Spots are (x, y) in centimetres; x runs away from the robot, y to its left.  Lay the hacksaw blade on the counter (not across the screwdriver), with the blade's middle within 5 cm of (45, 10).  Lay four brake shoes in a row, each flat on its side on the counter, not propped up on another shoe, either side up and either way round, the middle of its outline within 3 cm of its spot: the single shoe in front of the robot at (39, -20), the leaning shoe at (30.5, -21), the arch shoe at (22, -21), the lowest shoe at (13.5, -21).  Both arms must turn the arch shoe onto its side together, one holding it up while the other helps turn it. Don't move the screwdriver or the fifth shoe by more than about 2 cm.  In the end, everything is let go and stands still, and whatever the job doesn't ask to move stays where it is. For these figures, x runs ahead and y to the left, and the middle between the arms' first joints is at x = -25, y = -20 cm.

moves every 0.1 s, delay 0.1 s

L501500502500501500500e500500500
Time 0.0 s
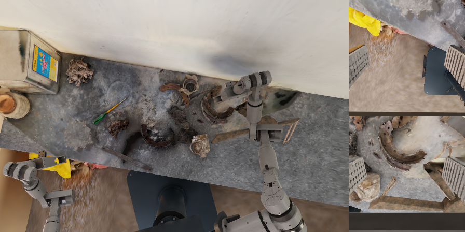C585 R559805298500600500596500528082e583774255 L359804225502600499597498524082e364782187

R502500500 L502503506501505500500e499500499
R502501500 L504505512502510501500e497500498
L506507518503515503500e496499498
L509509521503520503500e495499498
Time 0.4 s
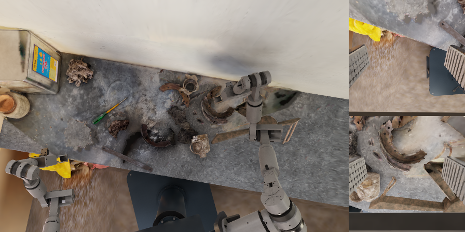C585 R559805298500600500596500528081e583774255 L361805230500600502600500508082e363781187

L513512523502525503500e494498498
L517515525502528504500e493497498
L520519525502531504500e492497498
L523523523501533504500e492497497
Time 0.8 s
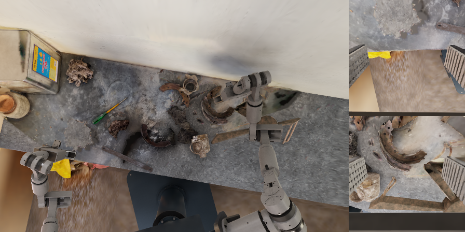C585 R559805298500600500596500528081e583774255 L369810241496600507593506465082e360780187

L525528520500534504500e492497497
L527532517500536503500e492497497
L528536512499536503500e492497496
L528540506498536503500e493497497
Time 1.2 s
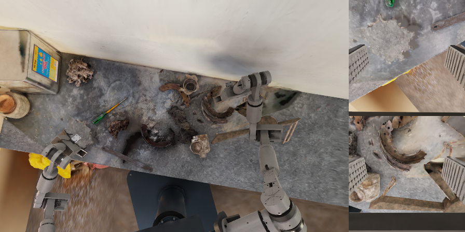C585 R559805298500600500596500528081e583774255 L383825249496600509554510417082e356778186

L527543501497535502500e493497497
L524545496497533502500e493497497
L521545492497532501500e493498496
L518545488497530501500e494498496
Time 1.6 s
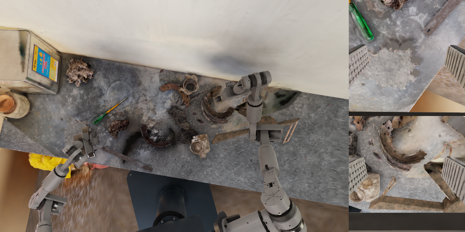C585 R559805298500600500596500528081e583774255 L393841248498600507511507401082e354777185

L514543486497527501500e495498497
L511540484496524500500e496498497
L508536485497521500500e496499497
L505531486498517500500e496499497
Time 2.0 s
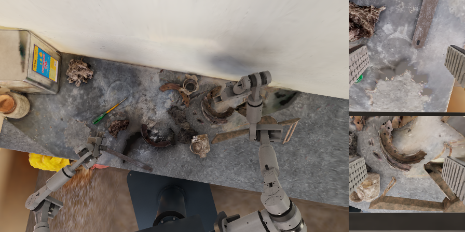C585 R559805298500600500596500528081e583774255 L398858241499600503473502404082e352776184

L503525487498513499500e497500497
L502518491498509499500e498500498
L501511495499505500500e499500499
L500504499e500501499
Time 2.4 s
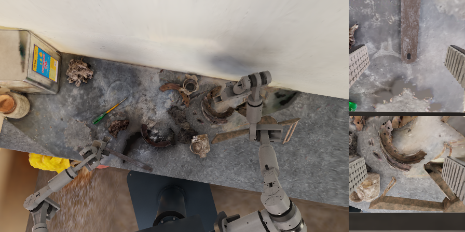C585 R559805298500600500596500528081e583774255 L399866237499600499458499409082e351776184

hold
hold
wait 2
L500504501500499499477
L499507501500500499477
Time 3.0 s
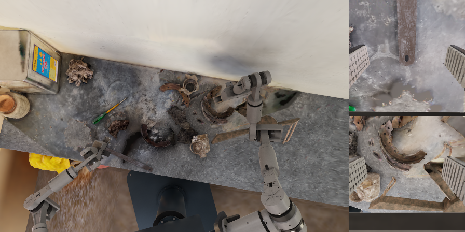C585 R559805298500600500596500528081e583774255 L399867237500600499458499409068e351776183

L497510500500500500475
L497512501500499500493
L498511500
L499509500
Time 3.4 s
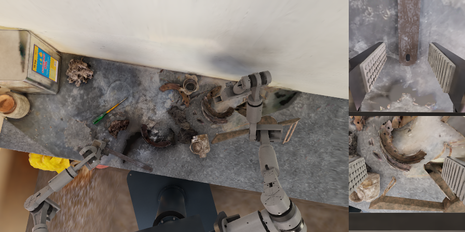C585 R559805298500600500596500528081e583774255 L397870237500600499460499409050e351777183

L500507500
L500505500
L501503500500500500460
L500501500500500500460
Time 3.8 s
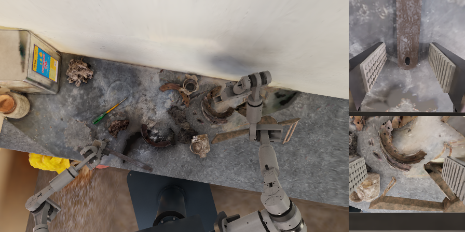C585 R559805298500600500596500528081e583774255 L397872238500600499459499409041e352777182

L501500500501500500460
L500501500500500500478
L500501499500500500478
L500500500500500500478
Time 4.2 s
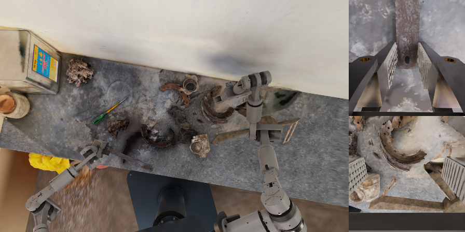C585 R559805298500600500596500528081e583774255 L398872238500600500459500409024e351777182

L500497499
L500493500
L500489500
L500487501
L500489500
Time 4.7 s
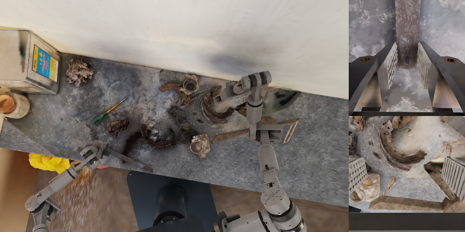C585 R559805298500600500596500528081e583774255 L398869237500600499458499409024e351777183

L501488501
L500487501
L500488501
L500488501
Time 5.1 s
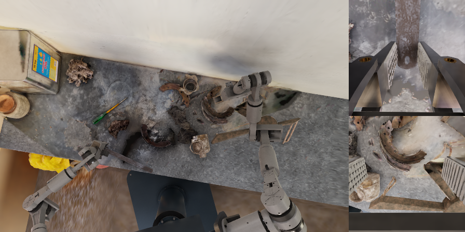C585 R559805298500600500596500528081e583774255 L398864237500600499458499409024e349775184

L500487501
L500488501
L500490501
L500491501
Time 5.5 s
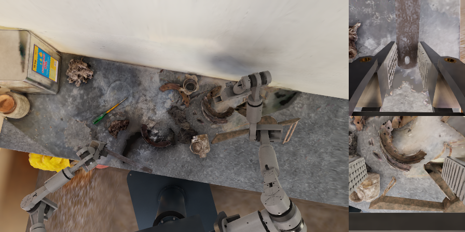C585 R559805298500600500596500528081e583774255 L398859237500600499458499409024e348774184

L501495501
hold
hold
hold
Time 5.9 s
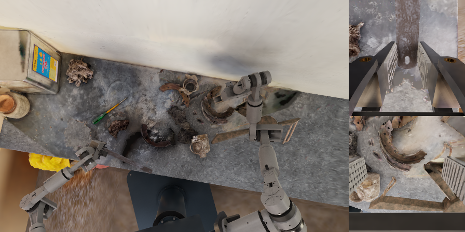C585 R559805298500600500596500528081e583774255 L398858237500600499458499409024e348774185

L498499506501498500490e501500500
L492497520503491501490e503500503
L484494537505483501490e506500507
L476491551507477500490e508499510
L467489559507470499490e511499513
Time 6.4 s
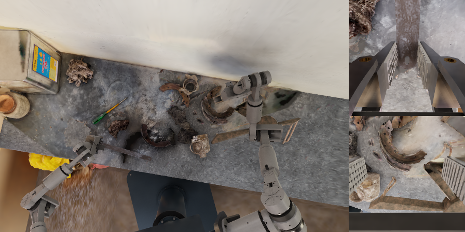C585 R559805298500600500596500528081e583774255 L391856250498600505480505402024e350773187

L461488560507465499490e514498516
L458490554506463498490e516498517
L456495544504462497490e517498517
L459501533502461496490e518497518
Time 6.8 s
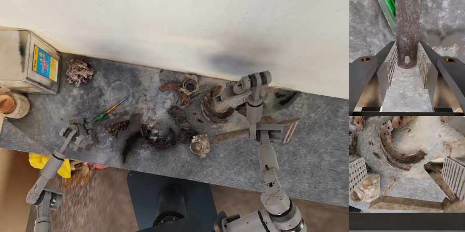C585 R559805298500600500596500528081e583774255 L370852275494599512542513410024e357772194

L464508521499462495490e518496517
L473513509497466495490e518496516
L482517499496470495490e517497514
L491519493495474495490e515498511
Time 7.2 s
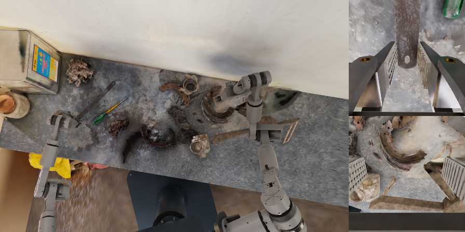C585 R559805298500600500596500528081e583774255 L360857278496600506577507437024e363771200

L496518490495479495490e513497510
L501513491496486497490e510498507
L503508494497492498490e506499504
L502504498499497499490e503499502
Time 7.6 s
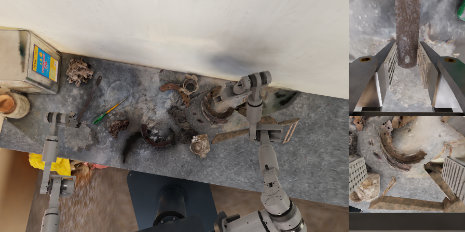C585 R559805298500600500596500528081e583774255 L359863274500600499590500456024e367771203

hold
hold
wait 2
L500502500
L500505500
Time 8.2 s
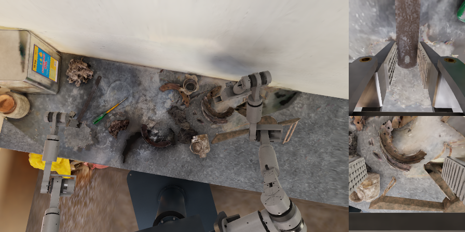C585 R559805298500600500596500528081e583774255 L359863275500600500590500457024e368770203

L500509500
L500511500
L500511500
L500510500
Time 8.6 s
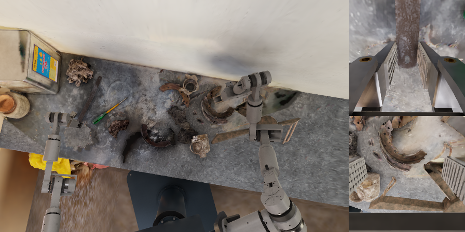C585 R559805298500600500596500528081e583774255 L359868275500600500590500457024e369770204

L500508500
L500506500
L500505500
L501503500
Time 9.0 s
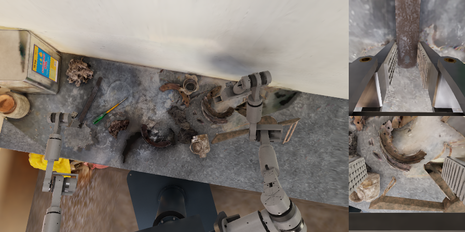C585 R559805298500600500596500528081e583774255 L358871275500600500590500457024e370769205

L500501500500500500520
L500500500500500500520
L500500500500500500519
L500500500500500500509
